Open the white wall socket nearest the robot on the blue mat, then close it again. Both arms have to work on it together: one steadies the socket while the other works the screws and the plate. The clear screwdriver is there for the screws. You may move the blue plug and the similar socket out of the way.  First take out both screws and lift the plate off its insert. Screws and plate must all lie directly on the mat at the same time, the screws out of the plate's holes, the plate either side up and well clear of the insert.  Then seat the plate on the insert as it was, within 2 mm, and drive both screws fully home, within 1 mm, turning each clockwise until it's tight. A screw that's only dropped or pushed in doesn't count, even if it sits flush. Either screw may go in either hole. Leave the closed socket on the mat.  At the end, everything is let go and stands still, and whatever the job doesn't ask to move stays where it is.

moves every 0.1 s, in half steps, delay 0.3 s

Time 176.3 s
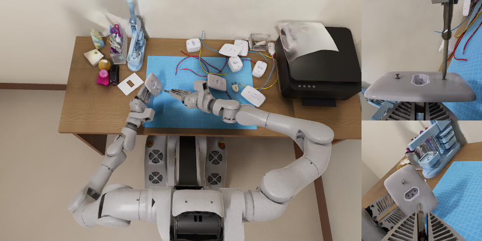C571 R493783388426546549567547557012e626720300 L466792406530501595544589485012e407748258

R501500498509494495490
R501500498512494494490
R501500498512494494490
R500500500512494494490
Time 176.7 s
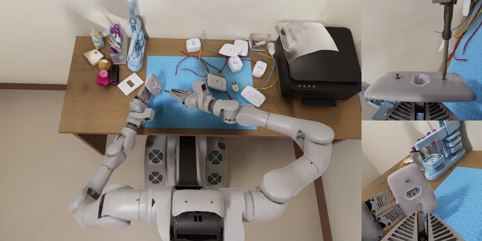C571 R493783388425545549565537566012e626720300 L466792406530501595544589485012e407748258

R500498500512492494490
R502498501509494495490
R502498501510494494490
R500500500512492494490
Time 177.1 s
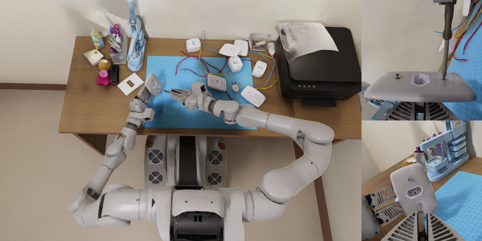C571 R493783388425544549563528572012e626720300 L466792406530501595544589485012e407748258

R500500500512494494490
R500500500512494494490
R500498500513492495490
R500498500514492494490
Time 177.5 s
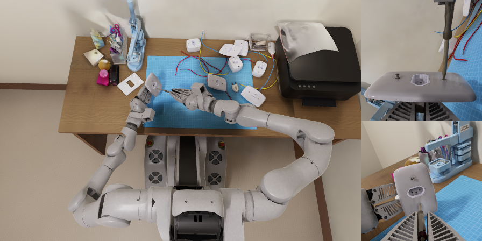C571 R493783388424543549561519577012e626719300 L466792406530501595544589485012e407748258

R500498500514492494490
R500498500514492494490
R500498500512494494490
R500498500509494495490
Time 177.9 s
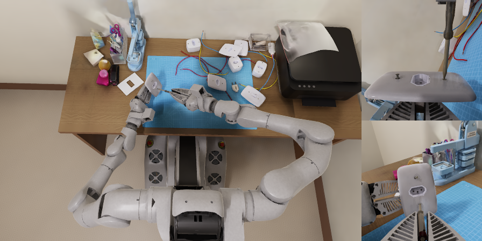C571 R493783388424542549557510581012e626719300 L466792406530501595544589485012e407748258

R500498500505498498490
hold
hold
hold
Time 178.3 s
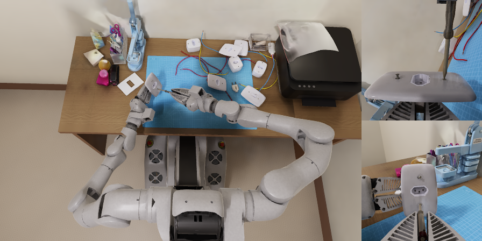C571 R493783388423542548553500585012e626719300 L466792406530501595544589485012e407748258

hold
hold
hold
hold
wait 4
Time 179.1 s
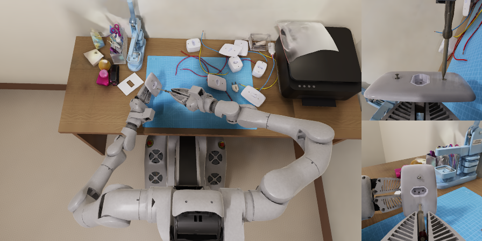C571 R493783388423541549553500585012e626719300 L466792406530501595544589485012e407748258

hold
L499500497
L499498497
hold
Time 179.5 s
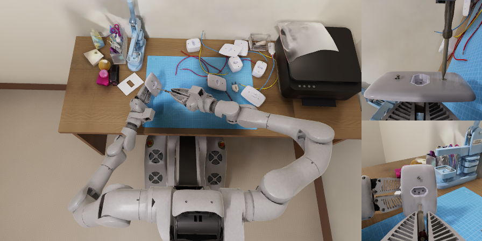C571 R493783388423541549553500585012e626719300 L466792406530501595544589485012e407748258

hold
hold
hold
hold
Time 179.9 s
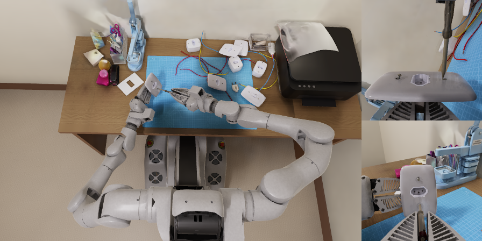C571 R493783388423541549553500585012e626719300 L466792406530501595544589485012e407748258

hold
hold
hold
hold
L497500501
hold
L496500500
L495498502
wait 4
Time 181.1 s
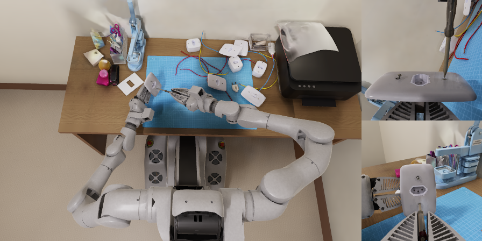C571 R493783388423541549553500585012e626719300 L465792406530501595544589485012e407748258

hold
hold
hold
hold
hold
hold
hold
L501500498
hold
L503500499
L504500497
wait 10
L500500500
L502500501
L502498501
hold
hold
hold
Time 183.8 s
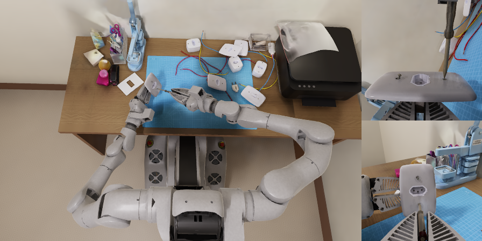C571 R493783388423541549553500585012e626719300 L466792406530501595544589485012e407748257

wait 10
R500500500506494496490
R500500500515490492490
R500500500526484488490
R498500499533480483490
